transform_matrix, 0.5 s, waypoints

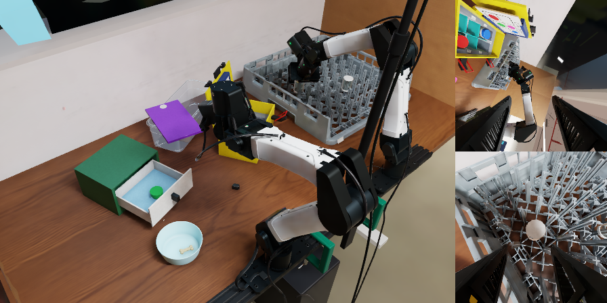R 464 -316 125, 52 -39 -76, -60 -80 0, 61. L 295 121 322, 62 -77 -12, 37 15 92, 60. Camera -356 698 881, 58 -48 -66, -63 -77 0
right matrix: 0.608 -0.599 0.520 0.464 -0.455 -0.801 -0.390 -0.316 0.650 0.000 -0.760 0.125; gripper: 0.061
left matrix: 0.687 0.373 0.623 0.295 0.617 0.153 -0.772 0.121 -0.383 0.915 -0.124 0.322; gripper: 0.060

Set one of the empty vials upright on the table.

right matrix: 0.597 -0.618 0.511 0.462 -0.470 -0.786 -0.402 -0.322 0.650 0.000 -0.760 0.125; gripper: 0.062
left matrix: 0.689 0.371 0.623 0.295 0.617 0.152 -0.772 0.121 -0.381 0.916 -0.124 0.322; gripper: 0.061
